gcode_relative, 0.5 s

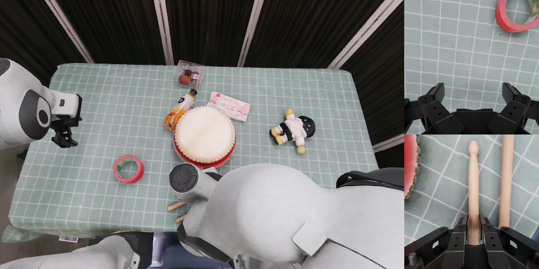R 204 -40 24, -2 -9 -100, -92 -39 5, 15. L 404 371 156, 0 0 -100, -100 -6 0, 85. Camera 116 -46 848, 37 -1 -93, -1 -100 1

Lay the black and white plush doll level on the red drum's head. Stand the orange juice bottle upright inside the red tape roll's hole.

T1 G91 G1 X2.6 Y-8.6 Z49.5 A-0.6 B0.7 C-0.1 S42.2
T2 G91 G1 X22.3 Y-40.8 Z-6.9 A1.1 B2.2 C4.7 S84.8
